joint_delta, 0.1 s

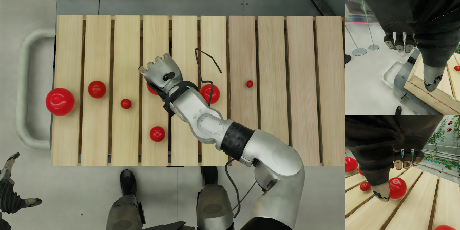R joints -52 -34 60 7 -30 19 16, 349 -53 347, -2 0 -100, -87 -50 2, 71, tips -15 -63 136, -16 -156 134, 3 -89 86, 15 -87 85, 32 -94 83. L joints 63 71 37 -48 2 33 -7, 170 253 375, 3 -42 -90, 93 34 -13, 93, tips -9 50 135, -13 165 126, 9 88 86, 22 90 84, 38 96 78. Camera 183 -59 1105, 12 -2 -99, -14 -99 1

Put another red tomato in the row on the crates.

R502507503523500490486503t500500500i500500500
